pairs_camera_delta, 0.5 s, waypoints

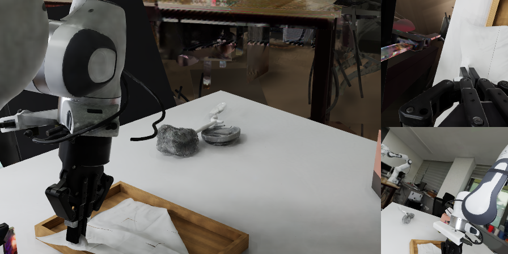R -173 160 953, -14 97 20, 49 -11 86, 8. Camera 578, 0 -92 -40

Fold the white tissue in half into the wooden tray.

position x=-13 y=+4 z=-11 rotation rx=-0.8 ry=+1.3 rz=+0.5 grip=-8
